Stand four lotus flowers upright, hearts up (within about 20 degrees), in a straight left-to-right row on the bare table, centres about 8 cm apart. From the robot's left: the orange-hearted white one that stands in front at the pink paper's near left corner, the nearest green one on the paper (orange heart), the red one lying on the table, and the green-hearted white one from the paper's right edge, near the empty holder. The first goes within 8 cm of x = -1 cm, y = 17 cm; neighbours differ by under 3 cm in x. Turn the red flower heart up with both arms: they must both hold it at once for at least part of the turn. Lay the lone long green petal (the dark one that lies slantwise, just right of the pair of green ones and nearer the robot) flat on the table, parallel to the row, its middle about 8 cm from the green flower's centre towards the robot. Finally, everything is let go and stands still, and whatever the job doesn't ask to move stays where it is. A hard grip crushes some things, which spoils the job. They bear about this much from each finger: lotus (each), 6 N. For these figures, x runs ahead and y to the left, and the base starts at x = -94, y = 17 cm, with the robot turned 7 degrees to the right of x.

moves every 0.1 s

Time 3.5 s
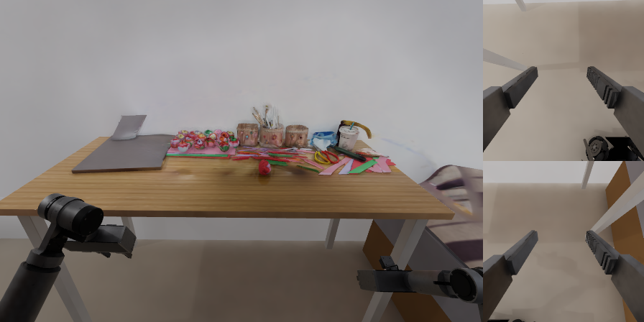C526 R594648361501579562600499499057e601636265 L410642374499591542600501499057e402621294 E500526

R495491493499500501500 L504489499496500499500
R494491494 L504489498496500500500
R494490495499499500500 L505489498496500500500
R495490495 L504489498496500500500
R495490495499499500500 L504488498496499500500
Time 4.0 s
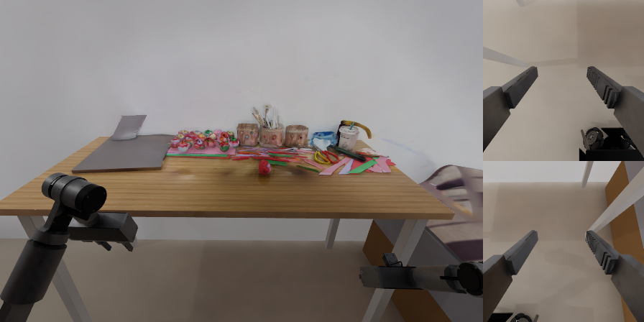C526 R594643359501580560600500499057e601635269 L412635374500593536600501498057e404614301 E500526

R495490495 L504488498496499500500
R495490495499500500500 L505489498496500499500
R495491496 L504489498496500499500
R495490496499499500500 L504489498496500500500
R495490496 L504489498496500500500
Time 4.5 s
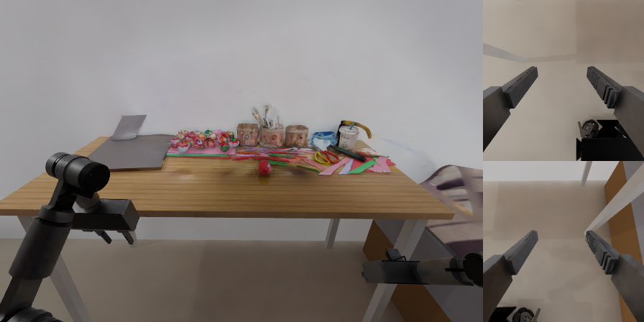C526 R593638357502581559600500498057e601632274 L414628374500595530600501498057e406607307 E500526

R495490497499499501500 L505489498497500500500
R495490497 L505488498497500500500
R495490496499499500500 L504489498496500500500
R495490497 L504489498496499500500
R495489498 L504488498496499500500
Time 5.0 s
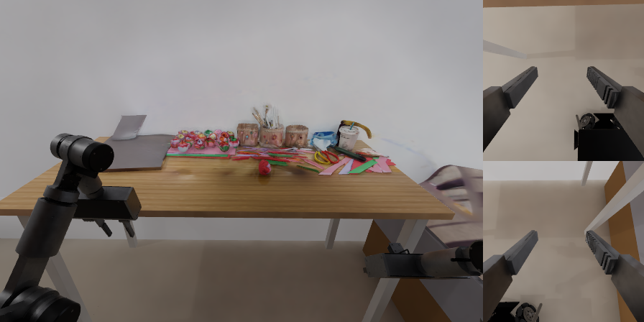C526 R592633356501582557600500498057e601629279 L416621374500597525600501499057e408599311 E500526

R495490498499500500500 L504489498496500500500
R495490498 L504488498497500500500
R495489498 L504488498497500500500
R495490498499499500500 L504489498496500500500
R495490498 L504489498496500500500
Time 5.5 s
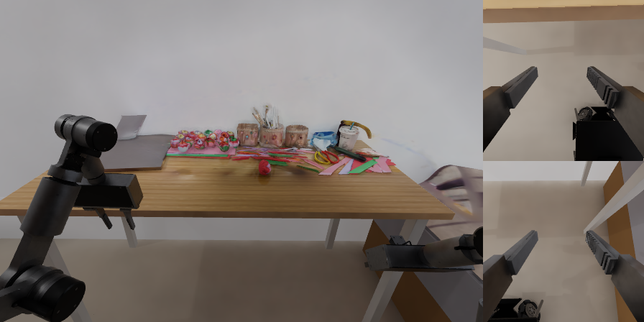C526 R592627355501583556600500498057e600625285 L418614374500598520600501498057e410591315 E500526

R495489498 L504489498497500500500
R496490498 L504489498497499500500
R496490499499499500500 L504488498497499500500
R495490499 L504488498497500500500
R495490498 L504489498497500500500
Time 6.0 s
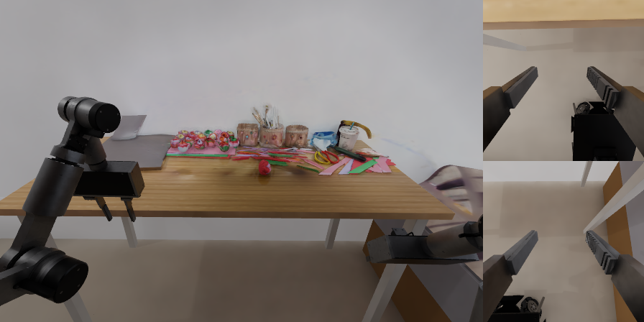C526 R591621355501583555600500498057e600621291 L420607374500599516600500499057e412583318 E500526

R496490498499499500500 L504488498
R496489499 L503488498497500500500
R495490499 L503489499497500500500
R495490499499500501500 L504488499
R496490499 L504488498498500500500
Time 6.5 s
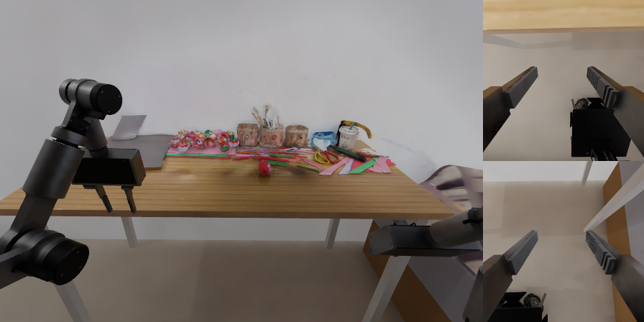C526 R590616355501584554600500498057e599616296 L421600374500599513600500499057e414574320 E500526

R496490499 L503488498497500500500
R496490499 L503489499
R495490499499499500500 L503488499498499500500
R495490499 L503488498
R496490499 L504488499498500500500
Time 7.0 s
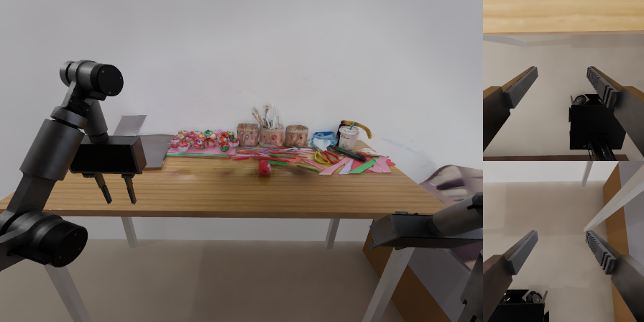C526 R589610355501585553600501498057e599610301 L423592374500599510600500499057e415566321 E500526

R496490499499499499500 L504489499
R496490499 L503488498498500501500
R495489499 L503487498e497482500
R495489498499499500500 L503487499e496482501
R495488498 L502487499498500500500
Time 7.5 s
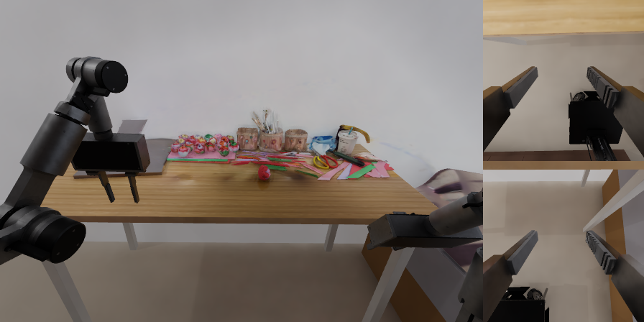C526 R587609353502586552600500497057e596608299 L424589374500600508600500497057e413561321 E500526

R496488499499500500500 L502487499
R496488498 L503486499
R495489499498499500500 L503487499498500500500
R495489499 L503487499
R495488498 L503486498
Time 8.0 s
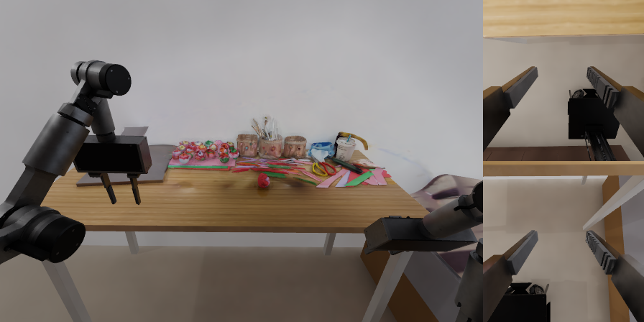C526 R587613352501587549600500498057e597610297 L425591373500600507600500498057e414561319 E500526

R495488498499499500500 L503487498498500500500
R496488499 L503487499
R496488499499499500500e492485496 L503486499
R495489498e491486496 L503487499498499500500
R495489498498500501500 L503488499
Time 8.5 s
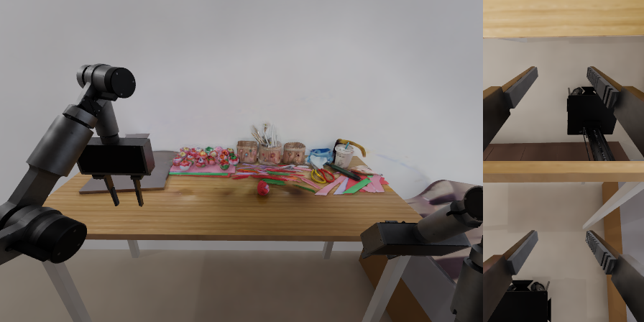C527 R588616352501588548600500499057e597613295 L428593372500600505600500499057e417561318 E500526

R495488499 L503486498
R495488499 L503487498498500500500
R495488499499499500500 L503487499
R495488498 L503486499
R495488498499499500500 L503487499
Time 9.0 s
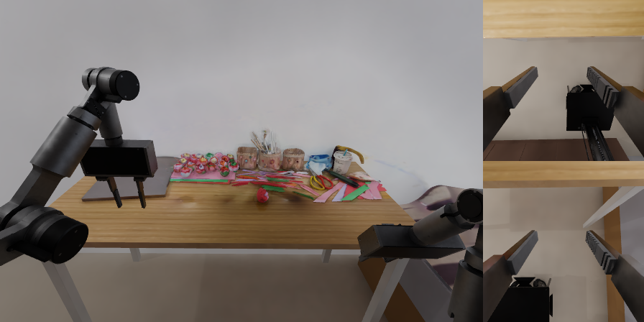C525 R585616353501589546600500498057e594611295 L428591374501600504600500498057e415558320 E500526

R496489499 L503487498498500501500
R496489499499499500500 L503487498
R495488498 L502486499
R495488498499500500500 L502487499
R496489499 L503487499498500500500
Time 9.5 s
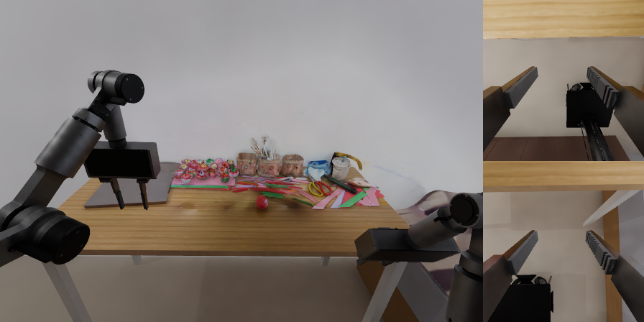C527 R586625353501590544600500497057e594618293 L430599374500600502600500498057e417564320 E500526

R496489499499499500500 L503487498
R496488498 L502486498
R496488498 L501487498
R496488499 L501486498
R496488499499499500500 L501486498
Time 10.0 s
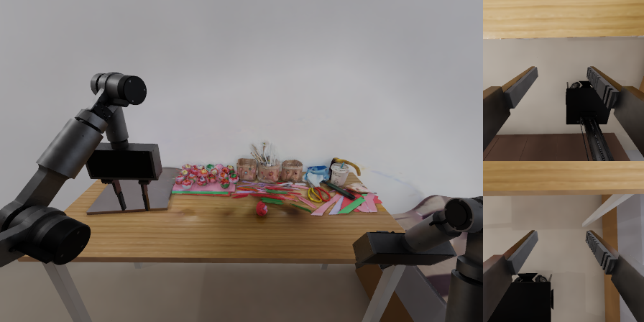C527 R584627351500590543600500499057e594619290 L429599370500600502600500499057e417563316 E500526

R496488498 L501486499
R496488498 L501487499
R497488499 L501487499
R497489499 L501487499
R496493498 L500492499
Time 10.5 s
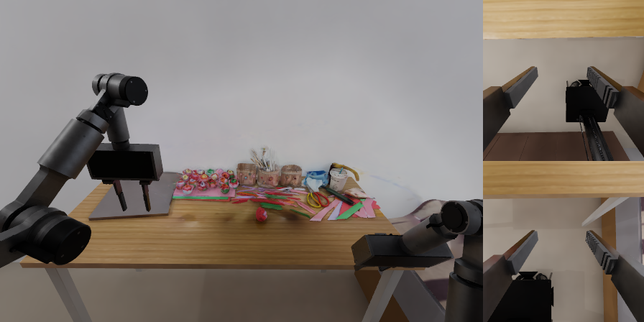C528 R586632352501590543600500498057e595623290 L432602374500600502600500498057e419566319 E500526

R496497498 L500497499
R497500499
R497500499
R497499499
R498499499
hold
